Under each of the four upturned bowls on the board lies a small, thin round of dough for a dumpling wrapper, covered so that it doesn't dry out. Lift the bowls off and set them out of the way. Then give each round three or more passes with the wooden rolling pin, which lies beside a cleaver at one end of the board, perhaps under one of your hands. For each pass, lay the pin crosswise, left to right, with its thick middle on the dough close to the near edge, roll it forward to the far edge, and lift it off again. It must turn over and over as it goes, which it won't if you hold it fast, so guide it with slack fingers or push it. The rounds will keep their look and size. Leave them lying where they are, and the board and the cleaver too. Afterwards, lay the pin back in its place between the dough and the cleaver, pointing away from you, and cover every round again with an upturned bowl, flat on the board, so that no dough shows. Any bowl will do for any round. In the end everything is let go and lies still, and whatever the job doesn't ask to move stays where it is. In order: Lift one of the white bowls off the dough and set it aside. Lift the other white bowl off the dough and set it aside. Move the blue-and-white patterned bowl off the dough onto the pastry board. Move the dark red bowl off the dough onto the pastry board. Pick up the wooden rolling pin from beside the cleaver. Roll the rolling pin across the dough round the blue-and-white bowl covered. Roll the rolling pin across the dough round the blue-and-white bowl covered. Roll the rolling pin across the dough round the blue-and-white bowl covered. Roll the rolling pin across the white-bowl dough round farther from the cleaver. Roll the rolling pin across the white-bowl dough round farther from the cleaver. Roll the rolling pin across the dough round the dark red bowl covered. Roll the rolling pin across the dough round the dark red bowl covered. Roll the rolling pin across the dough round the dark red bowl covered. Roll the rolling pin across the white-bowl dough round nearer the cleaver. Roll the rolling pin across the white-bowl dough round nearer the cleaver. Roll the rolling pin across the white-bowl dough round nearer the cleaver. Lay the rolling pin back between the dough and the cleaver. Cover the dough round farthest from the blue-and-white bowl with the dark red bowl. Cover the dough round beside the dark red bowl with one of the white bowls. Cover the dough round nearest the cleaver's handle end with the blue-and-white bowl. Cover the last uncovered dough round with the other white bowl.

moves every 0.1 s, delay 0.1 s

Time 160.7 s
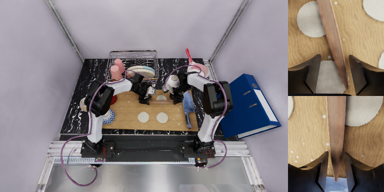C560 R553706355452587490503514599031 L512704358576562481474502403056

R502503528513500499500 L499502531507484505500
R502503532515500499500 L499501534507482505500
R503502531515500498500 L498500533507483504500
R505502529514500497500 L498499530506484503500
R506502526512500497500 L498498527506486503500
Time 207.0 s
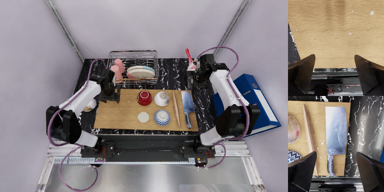C560 R578670362502591542600499497077 L446685349502596527600499497077

L456496504499497500500
L463496503
L465496503499498501500
L466497504499499500500
L459497506499498500500
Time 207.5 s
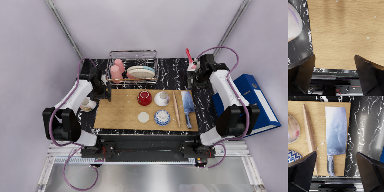C560 R578670362502591542600499497077 L432685352500596527600499504077

L464497506
L466496509499498500500
L466494512500499500500
L459492515500497499500
L464492512
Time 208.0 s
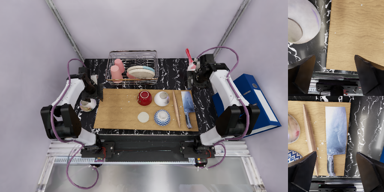C560 R578670362502591542600499497077 L418686353498597525599499511077

L465493512500498500500
L469494510500499500500
L467494511
L467494509500498500500
L475493508
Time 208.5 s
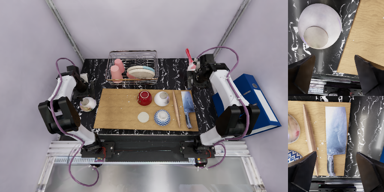C560 R578670362502591542600499497077 L404687356496597524598500518077

L482495507500500500500
L486497506
L487499505500500499500
L487499506
L488498507501499499500
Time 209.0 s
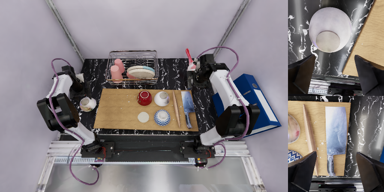C560 R578670362502591542600499497077 L398688357496597523598500520077

L489497508
L489497508502499500500
L489497507
L491495507
L494495506
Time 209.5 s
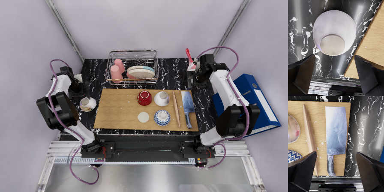C560 R578670362502591542600499497077 L395690358495597523598500521077

L496494505
L496494504
L496494504
L496494504
L497494503
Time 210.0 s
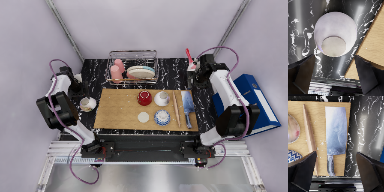C560 R578670362502591542600499497077 L394690359495597524598500521077

L498496501
L501498498
L502501496
L502501496
L501501497
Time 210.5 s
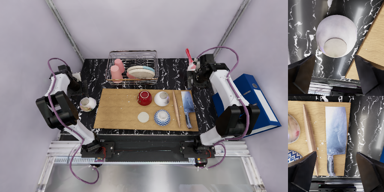C560 R578670362502591542600499497077 L394689360495597525598499521077

hold
hold
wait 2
L500508499499500500492
L500515498499500500492
L500517497499500500494
